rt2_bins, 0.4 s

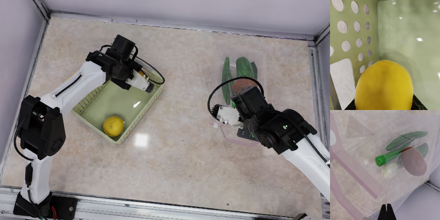R 322 -213 199, 46 -8 -88, 87 -13 47, 1. L 486 165 49, 31 -25 -92, -81 44 -39, 55. Camera 71 20 920, 32 2 -95, 10 -100 1

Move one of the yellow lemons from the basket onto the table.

0 129 123 115 127 119 138 255 122 133 154 129 129 130 121
